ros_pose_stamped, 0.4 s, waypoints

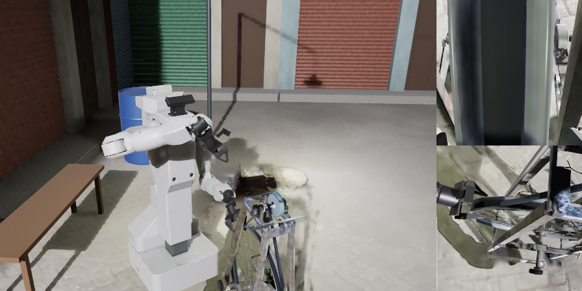R 636 -48 1163, 4 56 -83, 100 -7 0, 89. L 558 123 666, 78 -16 -60, -21 -98 -1, 71. Base. Head 0 41. Camera 2051 -969 1840, -79 51 -34, 54 84 0
right_pose: {position: {x: 0.6363, y: -0.0481, z: 1.1627}, orientation: {x: -0.700, y: -0.651, z: -0.213, w: 0.199}}
right_gripper: {position: 0.0894}
left_pose: {position: {x: 0.5584, y: 0.1226, z: 0.6663}, orientation: {x: 0.890, y: -0.097, z: 0.443, w: 0.041}}
left_gripper: {position: 0.0714}
base: {forward: 0.0000, left: 0.0000, turn_left: 0.000}
head: {pan: 0.000, tilt: 0.715}

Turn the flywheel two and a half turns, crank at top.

right_gripper: {position: 0.0900}
left_pose: {position: {x: 0.5561, y: 0.1231, z: 0.6601}, orientation: {x: 0.894, y: -0.096, z: 0.435, w: 0.040}}
left_gripper: {position: 0.0840}
base: {forward: 0.0000, left: 0.0000, turn_left: 0.005}
